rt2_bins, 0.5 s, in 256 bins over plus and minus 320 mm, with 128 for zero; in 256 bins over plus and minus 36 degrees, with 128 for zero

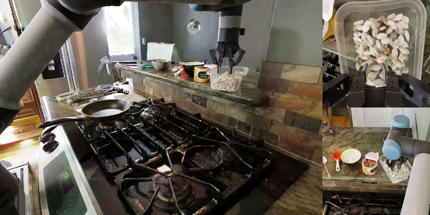R 794 -63 69, 0 0 -100, 41 -91 0, 28. Camera 165 -522 202, 53 77 -36, 82 -58 -2

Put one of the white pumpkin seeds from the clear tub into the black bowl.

0 128 128 126 129 129 128 255
